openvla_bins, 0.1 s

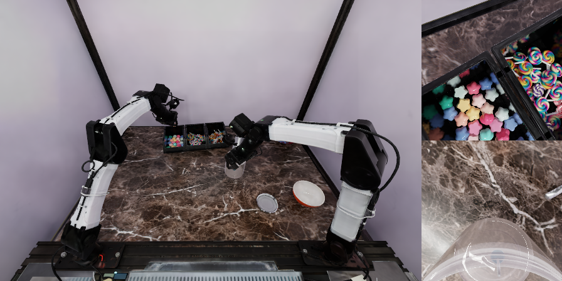R 110 92 716, -24 55 80, 77 -40 50, 85. L -196 -91 884, 26 33 91, 92 19 -33, 20. Camera 651, 0 -76 -64

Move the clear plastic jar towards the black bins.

121 130 126 128 125 126 223 128 128 128 128 128 128 43
